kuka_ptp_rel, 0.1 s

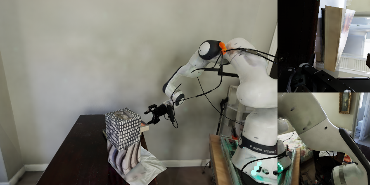R joints -57 49 14 -107 69 114 -61, 554 -223 64, 60 72 -34, 22 26 94, 88. Camera 290 671 522, 33 -90 -27, -93 -36 5

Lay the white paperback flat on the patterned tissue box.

PTP_REL {A1 0.08, A2 -0.04, A3 -0.06, A4 0.01, A5 0.04, A6 -0.05, A7 0.03}
